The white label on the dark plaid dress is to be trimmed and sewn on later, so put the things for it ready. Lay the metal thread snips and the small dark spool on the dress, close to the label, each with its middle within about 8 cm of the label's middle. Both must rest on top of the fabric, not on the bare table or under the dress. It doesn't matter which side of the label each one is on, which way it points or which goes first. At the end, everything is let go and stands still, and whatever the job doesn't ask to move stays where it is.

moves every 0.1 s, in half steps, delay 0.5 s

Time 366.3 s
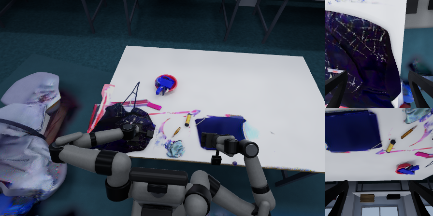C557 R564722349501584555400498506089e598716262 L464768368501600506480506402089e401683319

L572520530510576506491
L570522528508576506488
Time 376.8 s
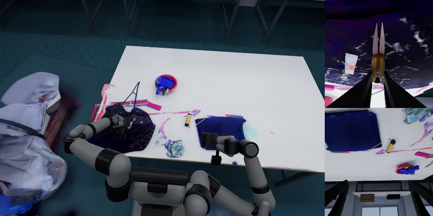C557 R564722349501584555400498506089e598716262 L434791406498592540400500495016e407688327

R560586492492504502500
R570596488490506504500 L500480500
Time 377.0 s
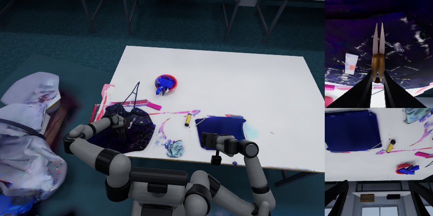C557 R564722349501584555400498506089e598717261 L434791406498592540400500495016e407688327

R572596488490506504500 L500460500
R574594490492506502489 L490434498498498498500
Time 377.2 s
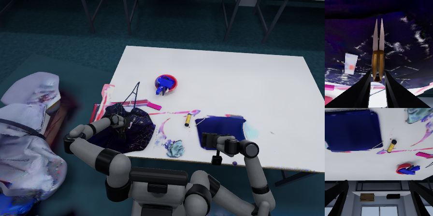C557 R567725350503584554400499506089e598718260 L434791406498592540400500495036e407688327

R574590492494506502489 L472414504496494500500
R574588492494508504485 L440410504488488500523
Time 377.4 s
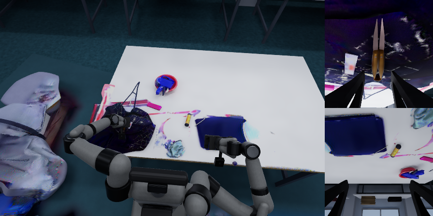C557 R573734349503585552400500507089e596722258 L434791406498592540400500495038e407688327

R574590488492508504492 L424410504482484500523
R574592480490506502486 L408428506480480500531
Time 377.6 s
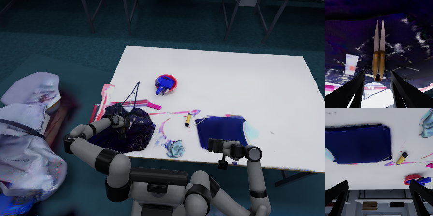C557 R580745347503588547400499509089e593727256 L436790405499592539400501496038e407687327

R574598472488504504491 L402450504480480500520
R570596470490504504489 L418470500484486498521
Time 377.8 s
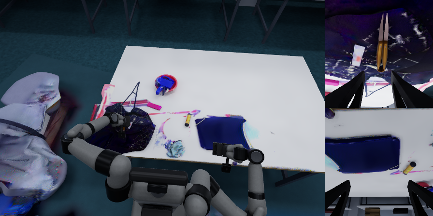C557 R588755346505589545401500510077e590732255 L433782405499593537400501495038e406683325

R566594462488502500494 L440478498488490496512
R542582468492500502500 L462484500494496498507
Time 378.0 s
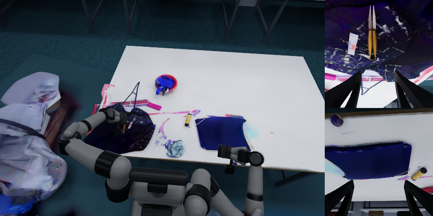C557 R596763346506590543401500513068e588735255 L428774405499595530400502491059e406679324

R534576470 L468488502
R518558478 L482494498
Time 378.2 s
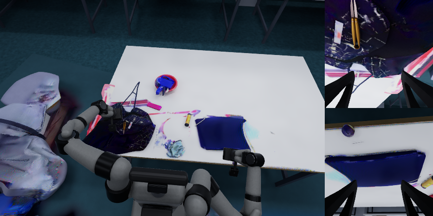C557 R604772344505591541401499516058e588734252 L415768405496597524402500483077e406677324

R512542484 L494498498
R506522492
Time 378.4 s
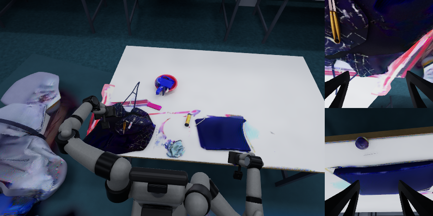C557 R611781341506592538401499517052e589731249 L409765405496598520402500478088e407677325

R502512492
R500502498
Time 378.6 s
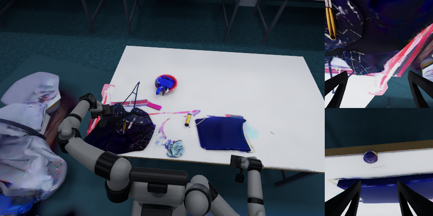C557 R615789338506593536401500517052e590730248 L405764406496598519402500478088e407677325

hold
R500504502
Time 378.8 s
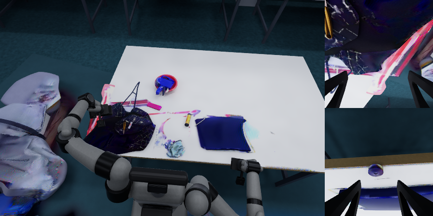C557 R616793337506593536401500516052e589731248 L404764406495598519402500478088e407677325

R502508504
R504508506
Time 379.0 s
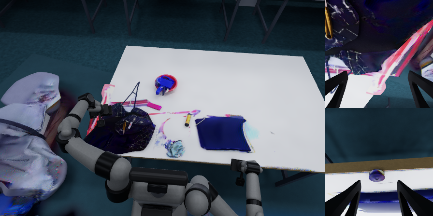C557 R616794337506593536401500516052e589731248 L404764406496598519402500478088e407677325

R506504510500498500500e500512512
R504502512e498514512
R504498512
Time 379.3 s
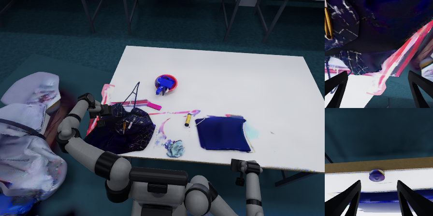C557 R616794337506593536401500516052e589731248 L404764406496598519402500478088e407677325

R502504508
R502508508
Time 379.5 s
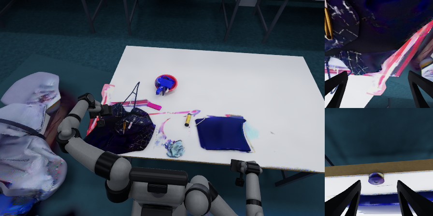C557 R616796336505593535402498517052e589731248 L404764406496598519402500478089e407677325

R504504508
R506502510502498498500
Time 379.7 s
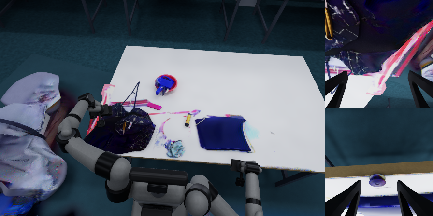C557 R617796338506593535401500516052e589732249 L404764406496598519402500478089e407677325

R504506510
R502508508
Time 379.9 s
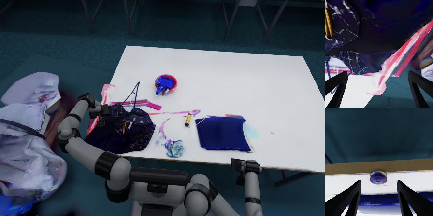C557 R617797338505593535401499516052e589733250 L404764406496598519402500478089e407677325

R502508506
R504506506
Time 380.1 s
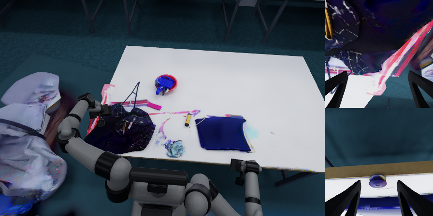C557 R617798338504594535401499516052e589733250 L404764406496598519402500478089e407677325

R506506504
R506508504
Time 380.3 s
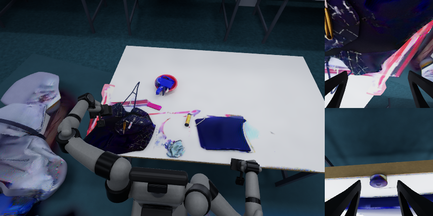C557 R617798339504593536401499516052e590733250 L404764406496598519402500478089e407677325

R504510504
R506508504
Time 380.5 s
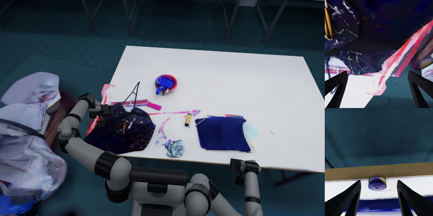C557 R617799339504593536401498515052e590733251 L404764406496598519402500478089e407677325

R500500500500500500500
hold
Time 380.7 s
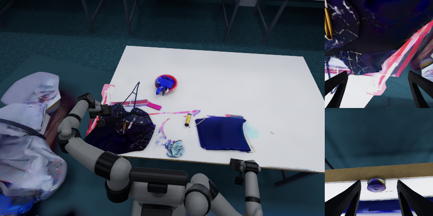C557 R617800339504593536401498515052e590733251 L404764406496598519402500478089e407677325

R500498500
R500496500
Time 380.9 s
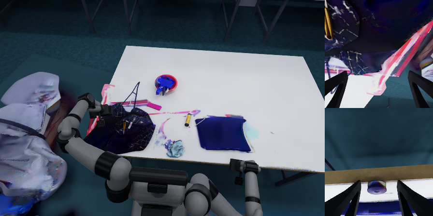C557 R617801339504593536401498515052e590733251 L404764406496598519402500478089e407677325

hold
R502492500500500500489
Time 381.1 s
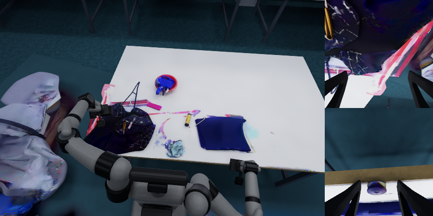C557 R617801339503593536401498515052e590733251 L404764406496598519402500478089e407677325

R502490500500500500489
R500492500500500500471
R496498500500498500477
R498498500500498500489
R498498500500500500492
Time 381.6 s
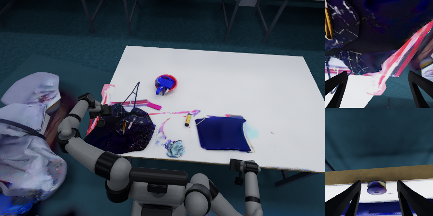C557 R617800339504593536401498515047e590732251 L404764406496598519402500478089e407677325

R498498500500500500492
R498498500500500500492
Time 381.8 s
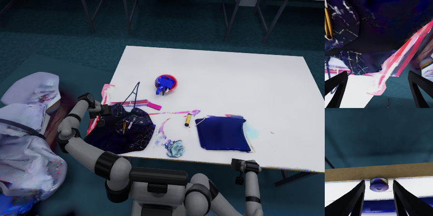C557 R618800339504593536401498516029e590732251 L404764406496598519402500478089e407677325

R500488498
R500476498
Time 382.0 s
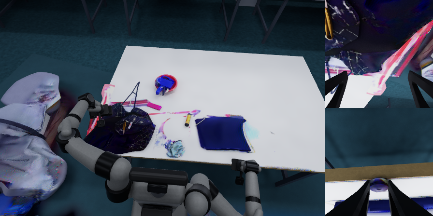C557 R617800339504593536401498515026e590732251 L404764406496598519402500478089e407677325

R500456500
R496444500
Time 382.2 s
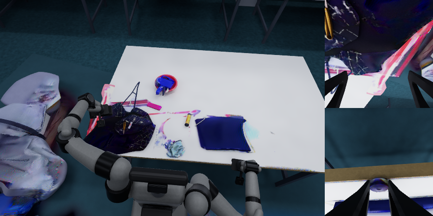C557 R617799339504593536401498515026e590732251 L404764406496598519402500478089e407677325

R496464502
R494492502
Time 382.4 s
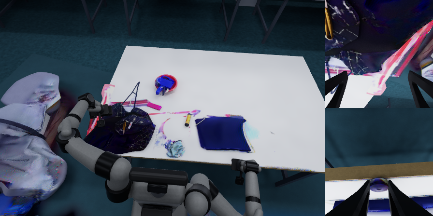C557 R618799339504593536401499515026e590732251 L404764406496598519402500478089e407677325

R494502500
R496502500
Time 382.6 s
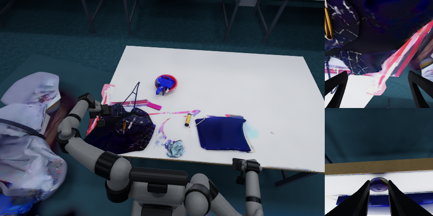C557 R618794339505593536401499515026e590732251 L404764406496598519402500478089e407677325

R496502500
R496502500
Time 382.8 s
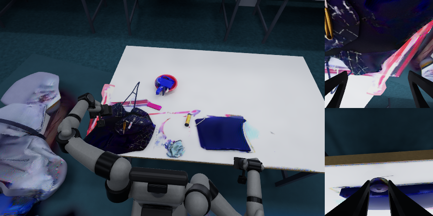C557 R619790339506593536401500515026e590732250 L404764406496598519402500478089e407677325

hold
hold
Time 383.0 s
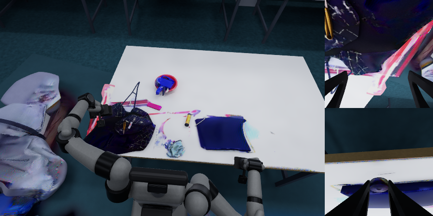C557 R618790339505593536401499516026e590732250 L404764406496598519402500478089e407677325

hold
R476482512
R454464524
R426450546502496496490
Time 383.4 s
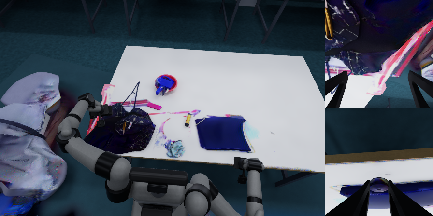C557 R618790339505593536401499516026e590732250 L404764406496598519402500478089e407677325

R412448556502496496490
R394456566504494498490e496532558
R396462572506494496490e528488548
R384478572502494496490
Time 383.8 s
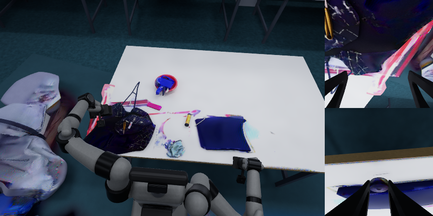C557 R612787340503594535401497515026e589735252 L404764406496598519402500478089e407677325

R374486572500494496490
R382486566500492492490e564426566
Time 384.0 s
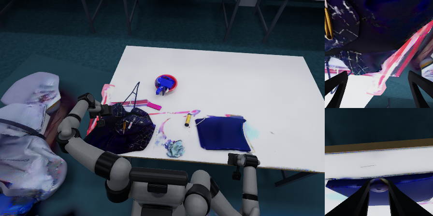C557 R602783345502594533401498513026e587739256 L404764406496598519402500478089e407677325

R396494562500492492490e556422582
R390492556500490492490
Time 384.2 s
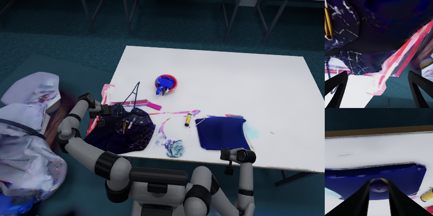C557 R592780351501593536401497511026e588740261 L404764406496598519402500478089e407677325

R394486562504492490490
R394478566508492490490
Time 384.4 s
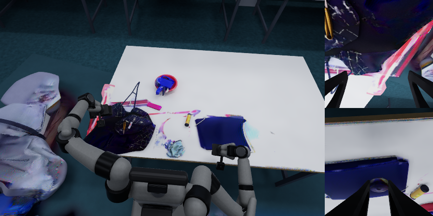C557 R576779359498593536401494508026e593736266 L404764406496598519402500478089e407677325

R384476572510494494490
R376480570508494498490
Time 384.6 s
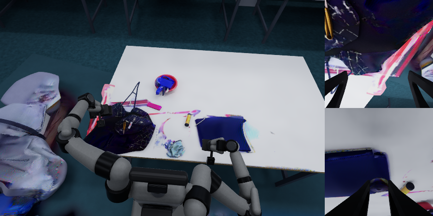C557 R563780364496594534400494506026e598729274 L404764406496598519402500478089e407677325

R376484562506494500490
R372488554504494500490
